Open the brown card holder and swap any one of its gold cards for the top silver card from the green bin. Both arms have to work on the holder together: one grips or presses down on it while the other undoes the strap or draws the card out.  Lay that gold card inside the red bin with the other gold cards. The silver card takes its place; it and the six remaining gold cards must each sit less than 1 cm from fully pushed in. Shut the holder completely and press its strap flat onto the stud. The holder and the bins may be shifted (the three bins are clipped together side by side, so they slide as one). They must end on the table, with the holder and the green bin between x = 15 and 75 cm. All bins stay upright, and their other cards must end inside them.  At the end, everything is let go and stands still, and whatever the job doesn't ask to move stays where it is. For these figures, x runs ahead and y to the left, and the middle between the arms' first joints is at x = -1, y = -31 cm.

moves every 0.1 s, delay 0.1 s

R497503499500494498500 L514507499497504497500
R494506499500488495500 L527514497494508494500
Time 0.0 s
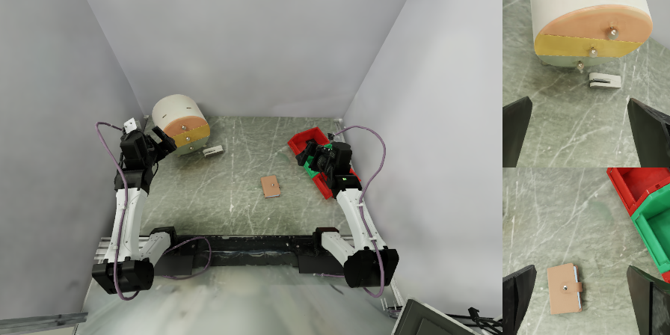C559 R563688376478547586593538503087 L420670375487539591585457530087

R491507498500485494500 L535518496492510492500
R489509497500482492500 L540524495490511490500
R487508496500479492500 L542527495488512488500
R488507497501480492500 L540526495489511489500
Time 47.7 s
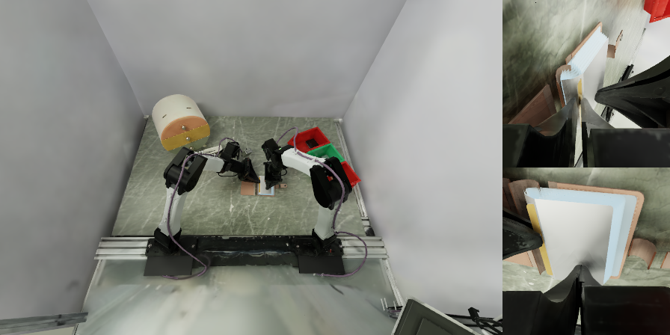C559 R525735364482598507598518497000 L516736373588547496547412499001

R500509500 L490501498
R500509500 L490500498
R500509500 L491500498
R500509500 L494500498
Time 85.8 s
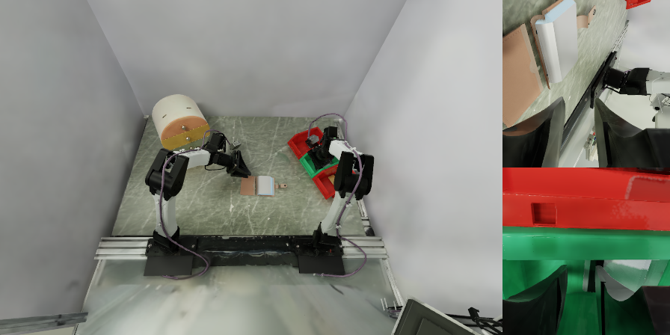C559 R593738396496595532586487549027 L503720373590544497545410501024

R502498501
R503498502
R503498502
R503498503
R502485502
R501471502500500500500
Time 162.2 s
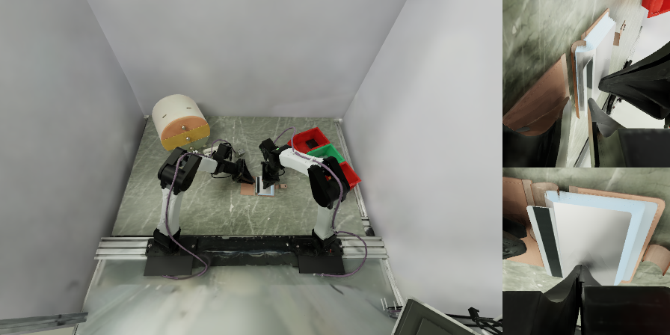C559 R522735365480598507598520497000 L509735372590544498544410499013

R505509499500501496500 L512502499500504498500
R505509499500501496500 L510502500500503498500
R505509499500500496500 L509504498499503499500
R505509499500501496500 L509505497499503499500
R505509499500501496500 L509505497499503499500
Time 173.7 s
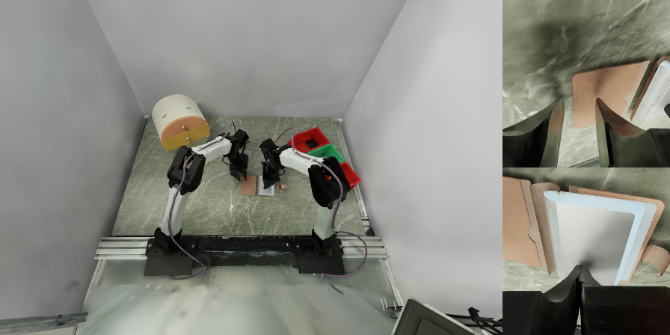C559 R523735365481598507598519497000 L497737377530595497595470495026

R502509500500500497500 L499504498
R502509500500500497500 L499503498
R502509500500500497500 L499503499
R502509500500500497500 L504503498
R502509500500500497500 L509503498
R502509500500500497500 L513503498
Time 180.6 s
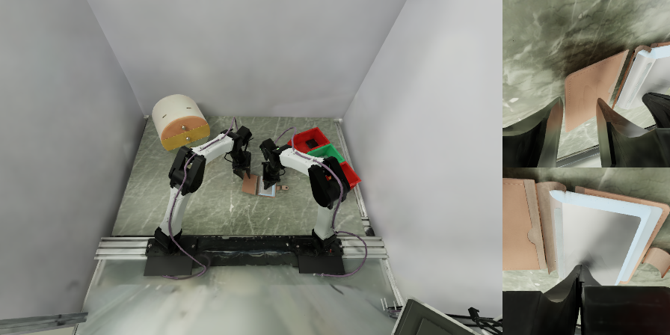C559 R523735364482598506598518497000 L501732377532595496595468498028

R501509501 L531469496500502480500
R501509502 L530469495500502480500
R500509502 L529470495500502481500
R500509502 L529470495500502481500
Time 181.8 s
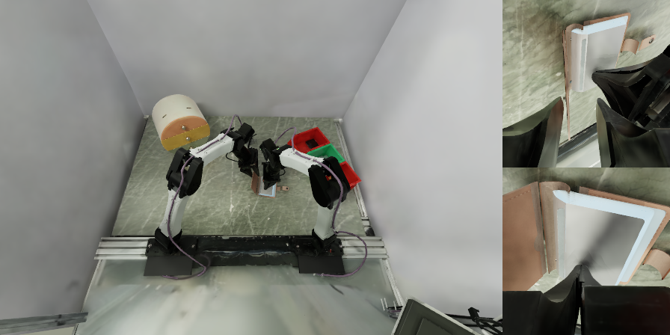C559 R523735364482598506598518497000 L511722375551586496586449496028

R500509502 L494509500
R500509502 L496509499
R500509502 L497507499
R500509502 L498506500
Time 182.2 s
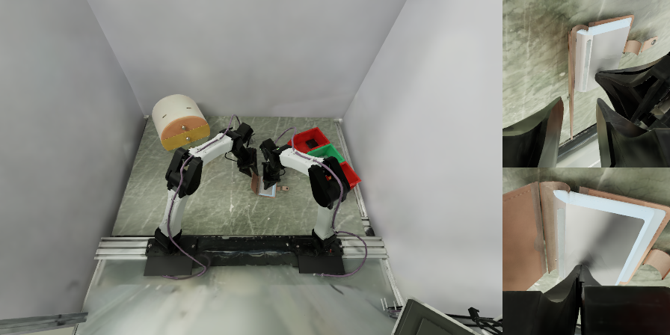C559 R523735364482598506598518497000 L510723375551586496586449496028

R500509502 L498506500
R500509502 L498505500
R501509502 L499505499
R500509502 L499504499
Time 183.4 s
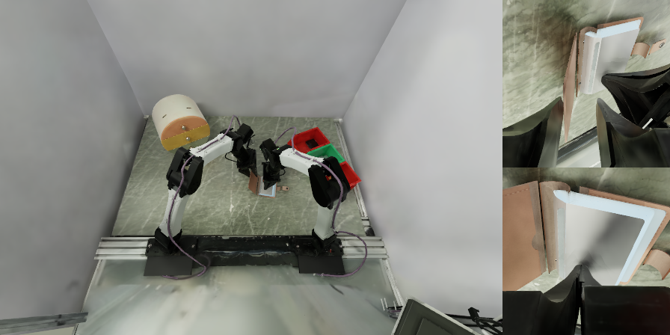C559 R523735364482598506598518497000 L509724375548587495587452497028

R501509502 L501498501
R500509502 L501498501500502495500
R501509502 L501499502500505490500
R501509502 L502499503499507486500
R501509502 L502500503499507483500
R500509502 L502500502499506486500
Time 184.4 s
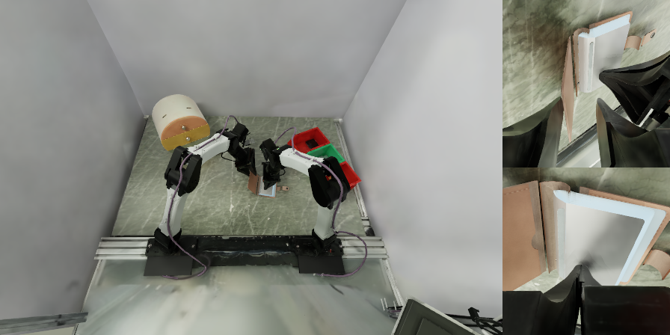C559 R523735364482598506598518497000 L509725376558581492581442491028

R501509502 L507497499
R501509502 L506495499
R501509502 L506495499
R501509502 L505495500
R501509502 L505495500
R501509502 L505495500
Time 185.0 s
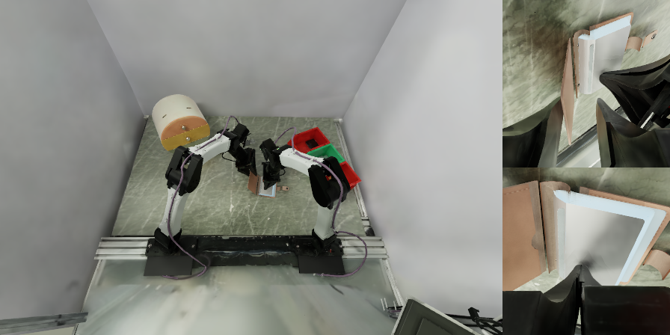C559 R523735364482598506598518497000 L510725376558581491581442491028

R501509502 L504496500
R501509502 L502498499
R501509502
R501509502
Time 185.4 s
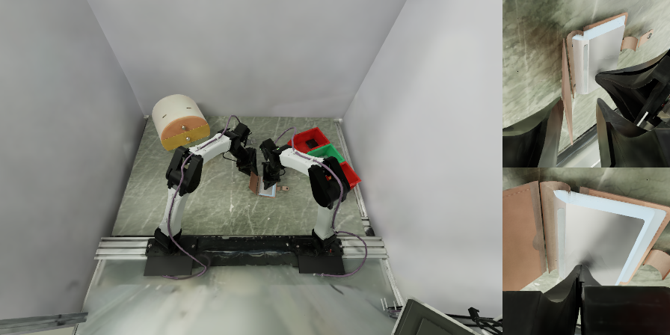C559 R523735364482598506598519497000 L510724376558581492580441490028

R501509502
R506500500500500499500
R511491498
R523485497501501502500
R534479495502502504500
R543478495506505510500 L511496498499500504500
R541478499510506515500 L521493497500500508500
R537481501513506520534 L531491496501500510500
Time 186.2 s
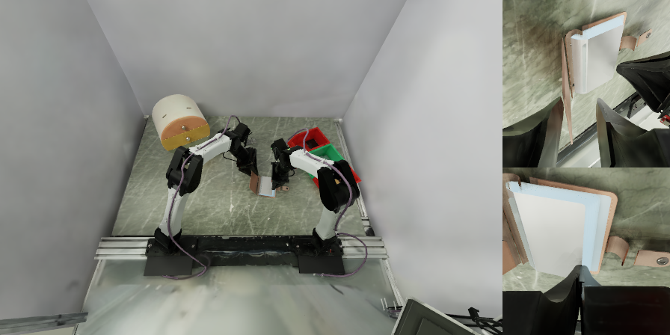C559 R537733362478597509597523489000 L513723376558581491581441491028

R532483506515506523534 L533493494502500511500
R528494510513503520527 L530500493500498509509
R525502511512500516500 L527504496499497506509
R512501511510497511500 L527511497498496500521
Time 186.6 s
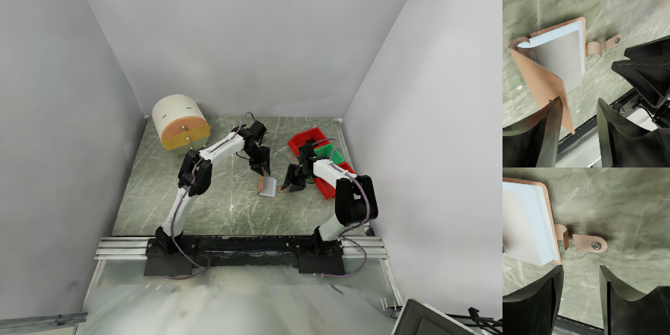C559 R551733362465592520590539479034 L527719374555583491582444487035

R500498508508495507500 L529515498498496495515
R493493507507494505500 L522520508498497490511
R492492506506495504500 L517524518499498486500
R493493504504496504500 L510522518499499489500
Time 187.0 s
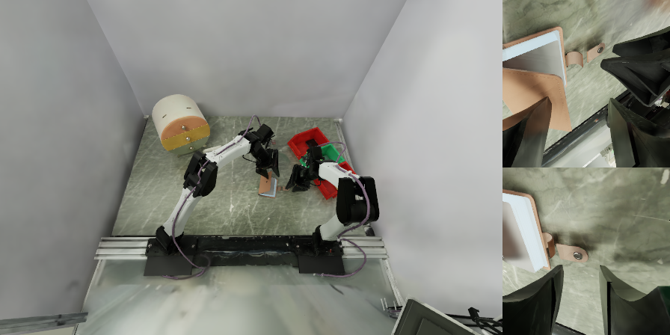C559 R553734363462589523589543483034 L534722373561579489578439490050

R493493503503497503500 L504517515500499493500
R494494503503497503500 L495514514501498496500
R496495502502498502500 L490512512501498497500
R497495502 L485516511501499499460
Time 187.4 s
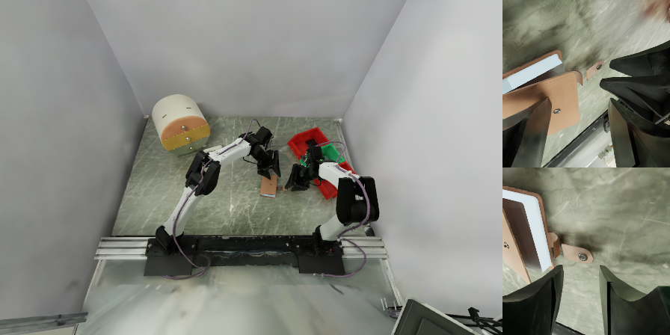C559 R551734364459588524588545485034 L535727375564576488575435491050

R498496502 L482515512502499499460
R499497502 L485514512503499500471
R500497502 L487515510504500500500
R500497502 L492509508504501500500
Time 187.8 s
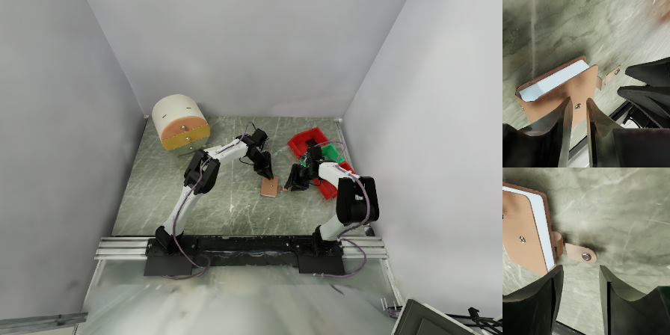C559 R551733364458588523588546486034 L531732377564576488576435495010

R500497502 L493510508505501500500
R500498502 L493511508504500501500
R501499502 L492513508504500501500
L491515508504500502490
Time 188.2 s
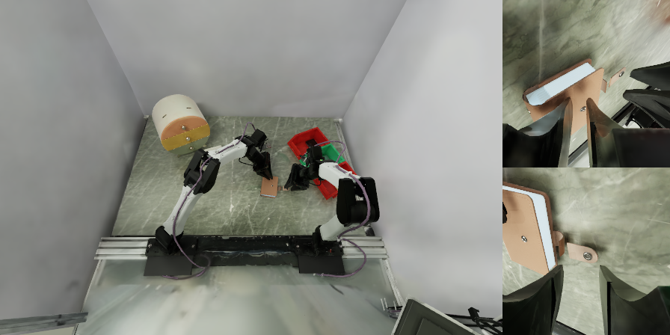C559 R551733364458587524588546486034 L531733377564576488576435494010

R501499502 L490518508504500503490
L489520508504499504500
L489518509504499504500
L489518509504499504500
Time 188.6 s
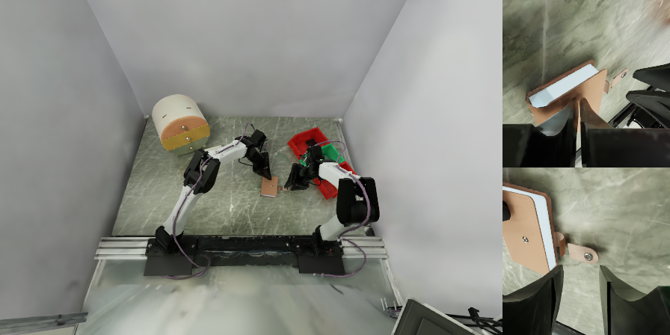C559 R551733364458587525588546487034 L530733377564576488575435494000

L489517508504499504500
L489517509504499504500
L489517508504499504500
L489518508504499504500
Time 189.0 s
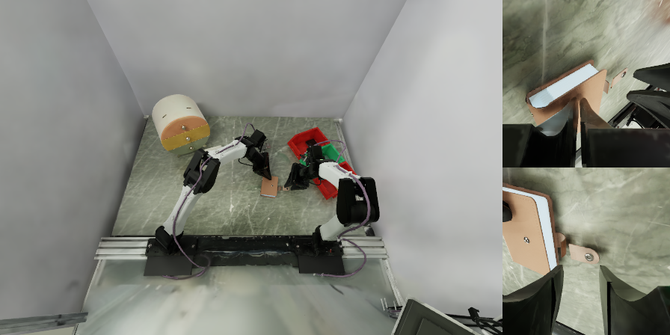C559 R551732364458587525588546487034 L530733377565575488575434494000

L490517508504499504500
L490516507504499506500
L490516507504499506500
L490516507504499507500
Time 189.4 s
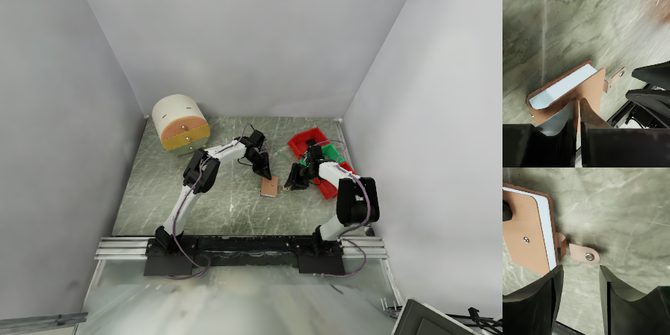C559 R551732364458587525588546487034 L531733377567574487574432494000

R501506499 L490516507504499507500
R501512498500501499500 L490516507504499507500
R501517498500502499500 L490516507504499507500
R501522497 L490516507504499507500
R501522495 L490516507504499507500
R501518494498502499500 L490516507504499507500
R497513497 L490516507504499507500
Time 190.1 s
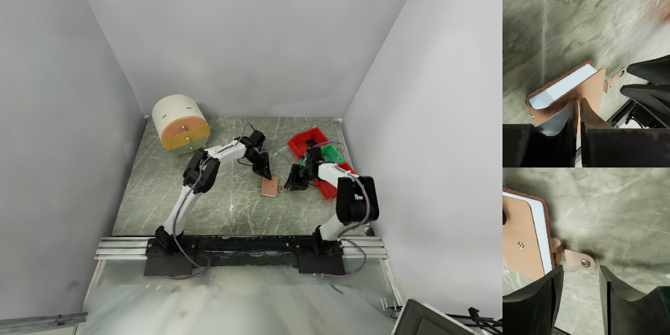C559 R551735365458587526588546487034 L531733377567574487574432494000

R492511497 L490516507504499507500
R488511496498502499500 L490516507504499507500
R485512496497502499500 L490516507504499507500
R488511496497503500500 L490516507504499507500
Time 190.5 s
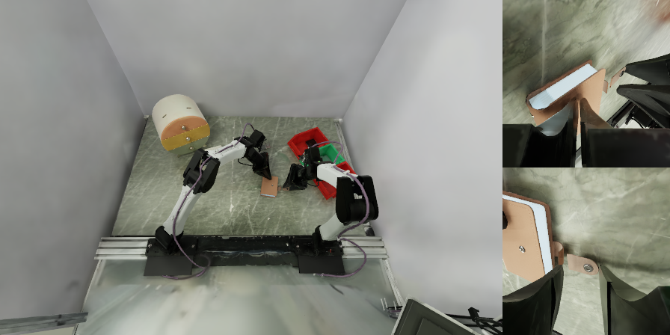C559 R550736365460588527589544488035 L531733377567574487573432494000

R489510496497502502500 L490516507504499507500
R491507497498502503500 L490516507504499507500
R491506497499501503500 L490516507504499507500
R491501497499501503500 L490516507504499507500
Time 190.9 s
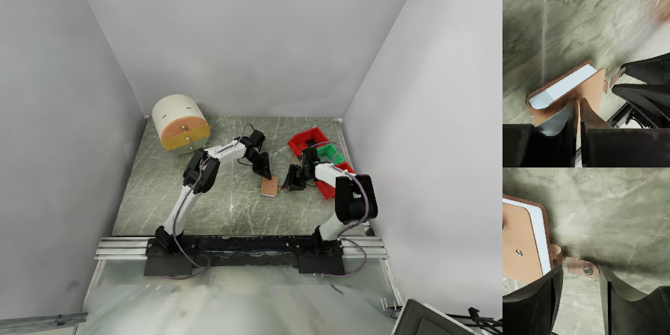C559 R549737365461588526589543486035 L531733377567573487573432494000

R490496497499501503500 L490516507504499507500
R490491497499501503500 L490516507504499507500
R490486497499500503500 L490516507504499507500
R490486498499500504500 L490516507504499507500
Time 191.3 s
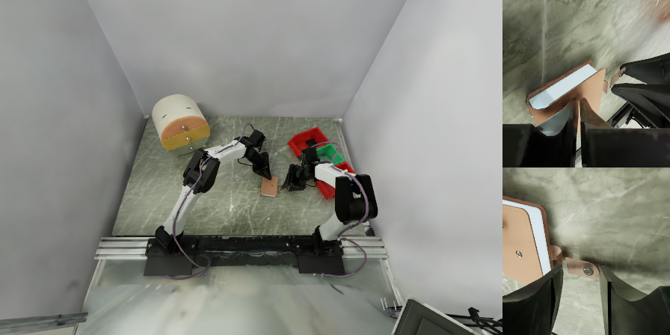C559 R549737365462589526589542485035 L530733377567573487573432494000

R490487498500500504500 L490516507504499507500
R486481500500500504500 L490516507504498507500
R481475500501500504500 L490516507504498507500
R473471502501499504500 L490516507504498507500
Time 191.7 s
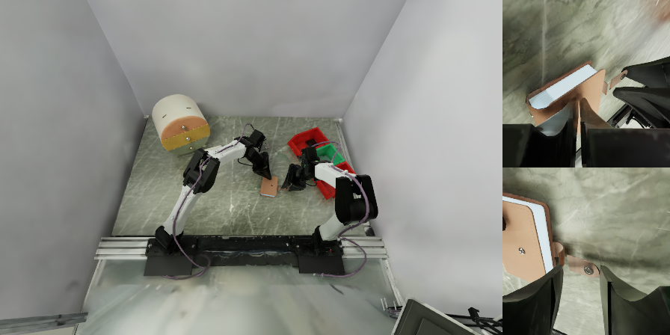C559 R548735364463590524589542484035 L530733377567573487573432493000

R467471504501500504500 L490516506504498507500
R463477506501500505500 L490516506504498507500
R468485505500501504500 L490516506504498507500
R480493502499503502500 L490516506504498507500
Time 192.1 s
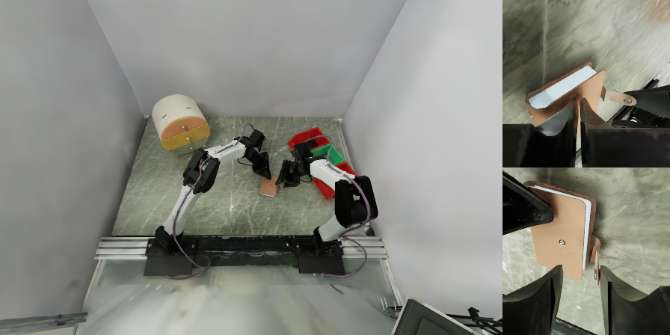C559 R539728366460588525589544488035 L530733377567573487573432493000

R484499503499503501500 L490516506504498507500
R486502504499503500500 L490516506504498507500
R486503506500503500500 L490516506504498507500
R489503508501503499500 L490516506504498507500
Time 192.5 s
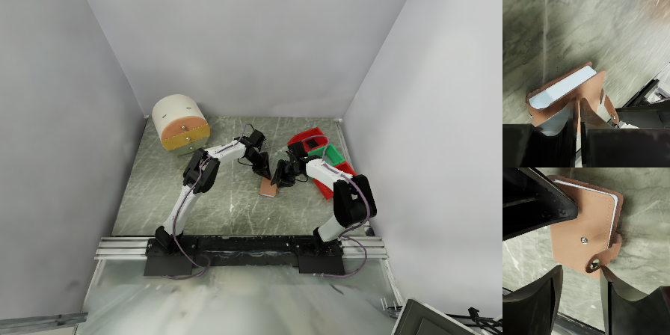C559 R534728365458588524588546487035 L530734377567573487573432493000

R491503509501503499500 L490516506504498507500
R490503510 L490516506504498507500
R488503510 L490516506504498507500
R488503510502502500500 L490516506504498507500
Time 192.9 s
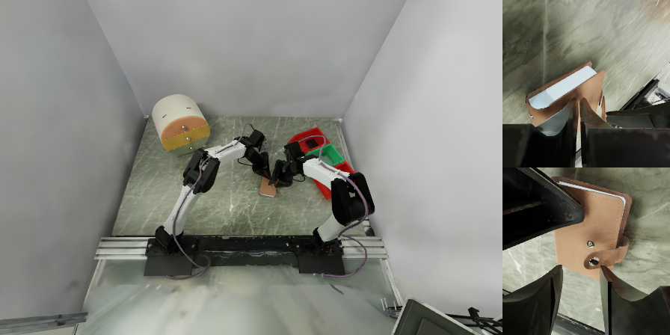C559 R532729365459588523588544485035 L530734377567573487573432493000

R489502510503502501500 L490516506504498507500
R492501510503502501500 L490516506504498507500
R495500510503502500500 L490516506504498507500
R497500508502502500500 L490516506504498507500
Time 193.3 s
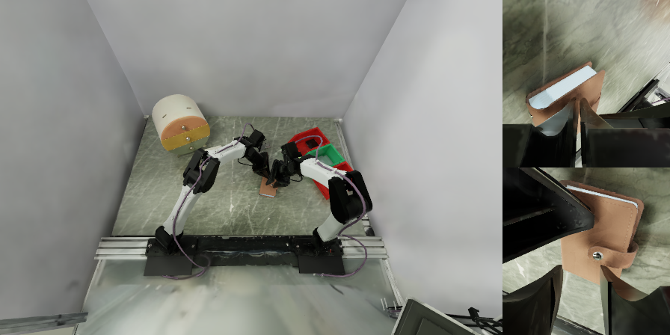C559 R529729366459588523588545486035 L530734377567573487573432493000

R498500507 L490516506504498507500
R498499507 L491516506504498507500
R499499507 L490516506504498507500
R499499506 L490516506504498507500
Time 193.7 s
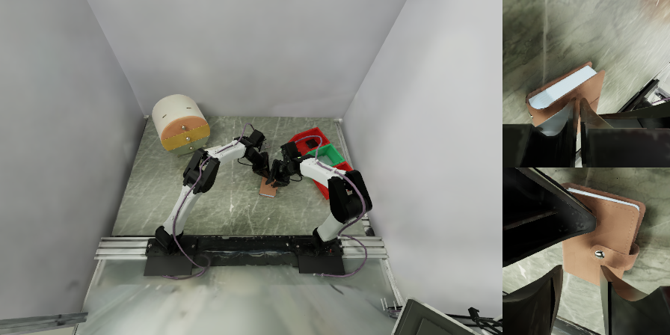C559 R529729367459588524588545485035 L530734377567573487573432493000

R500500504 L490516506504498507500
R501501502 L491516506504498507500
L491516506504498507500
L490516506504498507500
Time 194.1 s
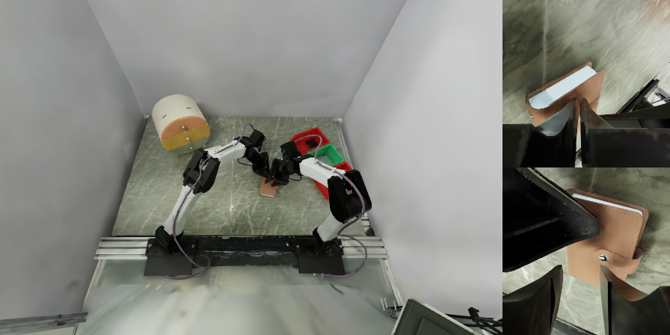C559 R528729368458587525588546485035 L530734377567573487573432493000

L490516506504498507500
L490516506504498507500
R500497499500500500495 L490501504502499504500
R500494498500500500495 L490486502500500500500
R499494498500500500492 L490486502
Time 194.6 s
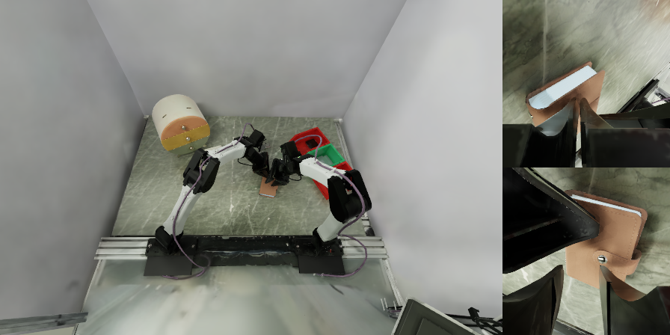C559 R528729368459588525588546485031 L530733377567573487573432493000

R500495498500500500492 L479478503
R500496497500500500492 L467469504
R501496496499500500492 L466466503
R502499496497500494492 L462458503
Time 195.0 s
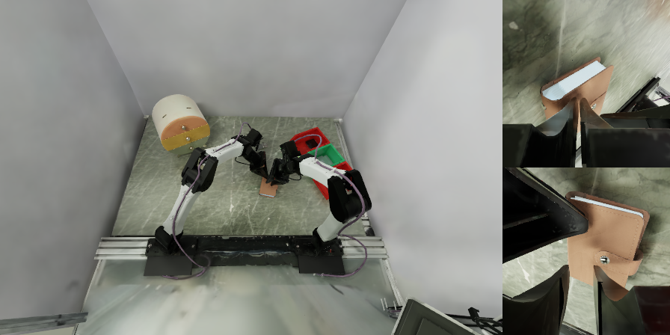C559 R528729368459587526588546485022 L525733378566574486574433495000

R504501496496501490492 L465452502503501498500
R505503497495501487493 L469452499503502497500
R507508494493502486494 L472454497503503497540
R510512492492502486495 L477459496502503497540
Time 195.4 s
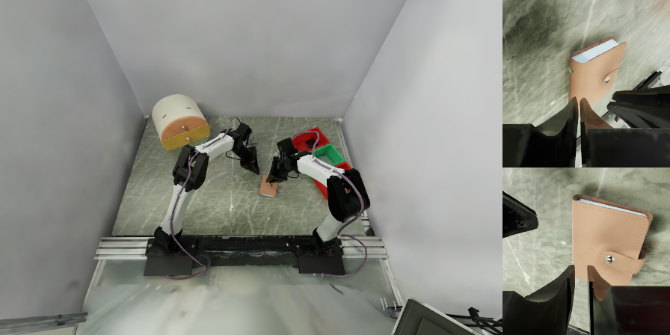C559 R527727370464590526590540486011 L515727381565575488575434496004

R511511491492502488495 L481463493501503497540
R510509492493502490495 L485465492500503497512
R509507493494502491500 L488465493501503496508
R508506493495501492500 L490465493501503495500
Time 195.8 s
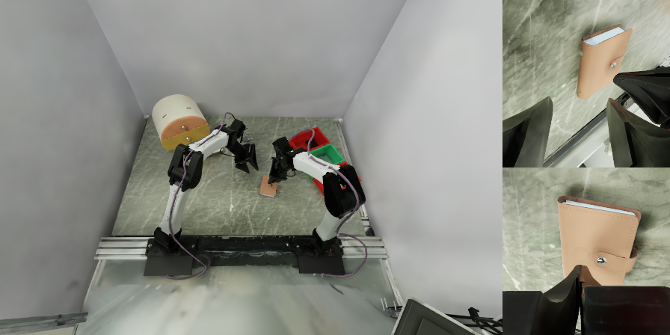C559 R528729369474594522594530483000 L508724382563576488577436496050

R507505492495501493500 L492464495502502495500
R507505493496501494500 L494464495502502494500
R509508493493502488506 L497465495502502494500
R510510494492502483500 L499467495502502494500
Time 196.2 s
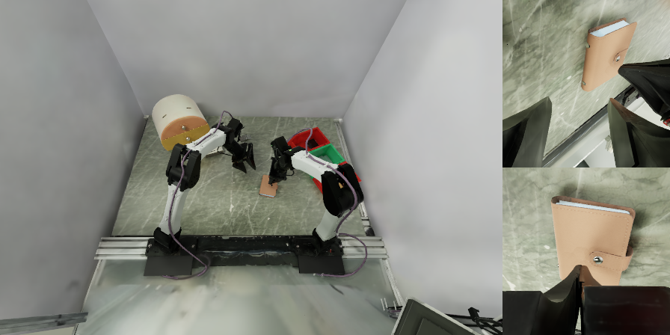C559 R529730369479596520595525482000 L505722382563577487577436495050

R509510494492502484500 L501469494502502494500
R510508491493501488500 L502469494502502494500
R513505489494502492500 L502469495502502494500
R512503491496502494500 L502472496502501495500
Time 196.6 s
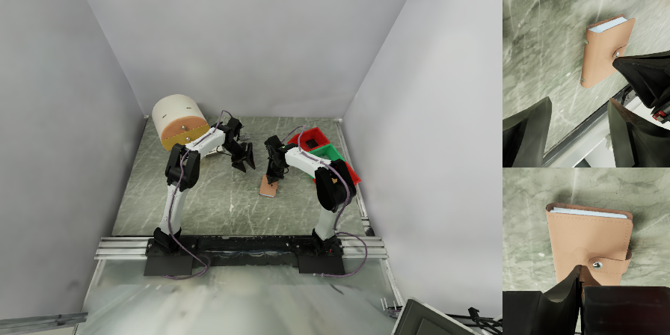C559 R529732369489598516597515481000 L505720381564575487576435495050

R509503493497501496500 L501479498501501496500
R508503493497501496500 L501490500
R506502494497501497500
R505502495498501498500 L501503502
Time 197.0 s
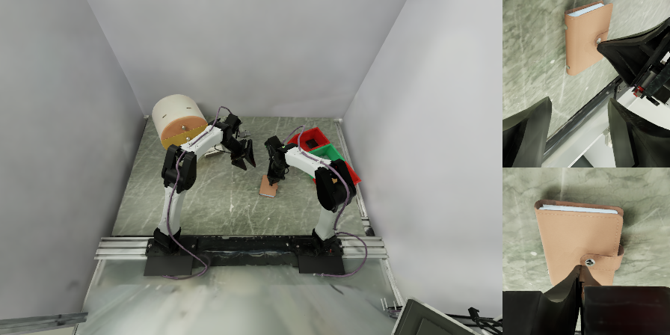C559 R530732368491599515597511480000 L505714380567573487573432493050

R503502497 L501504503
R501501499 L501504503
L501505502
L500506501
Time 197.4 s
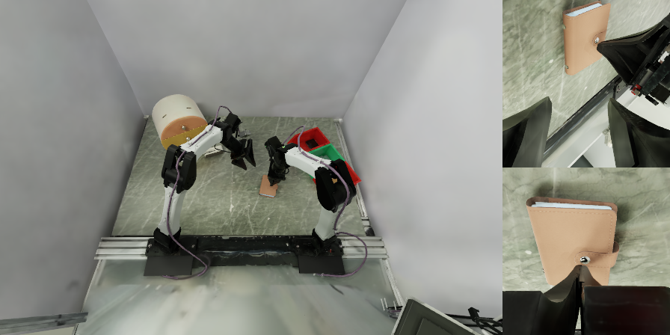C559 R531732367492599514597510479000 L506713381567573488573432493050

L500507500
L500507500
L500507500
L500507500
L500506500
L500506500
L500504500
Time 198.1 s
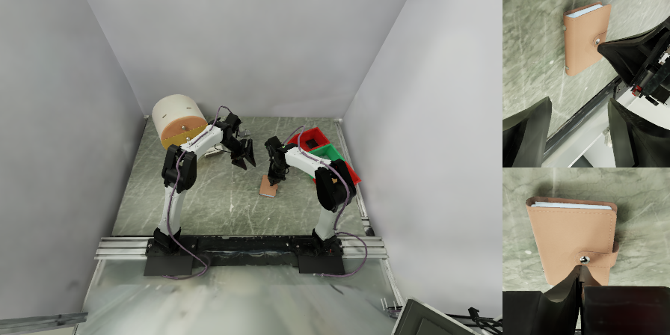C559 R531732367493599514597510479000 L506714381567573487573432493050

hold
hold
hold
R501505500499500500500
R501508500498500499500
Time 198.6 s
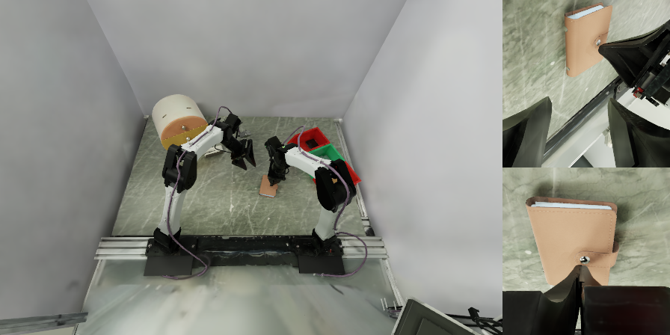C559 R531732367493599514597510479000 L506714381567573487573432493050

R500508500
R500510500497499499500
R500509501498500499500
R499508502
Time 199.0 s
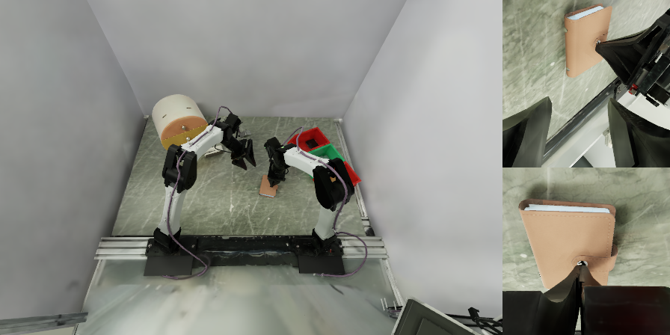C559 R531734367494599512597509479000 L506714381567573487573432493050

R499511502497500499500
R499513502496500498500
R499514502496500498500
R500514502497500499500
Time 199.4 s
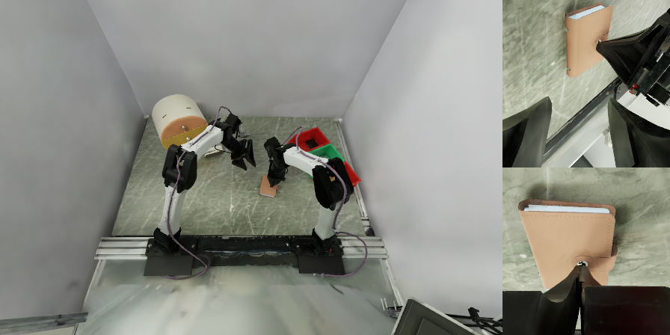C559 R531734367495599510597507479000 L506714381567573487573432493050

R500514502
R499514502
R499514501
R499514501
R499514502
R499514502
R499514502
R500496501
R500478499500500500500
R507461494504500502500
R513444490508501505500
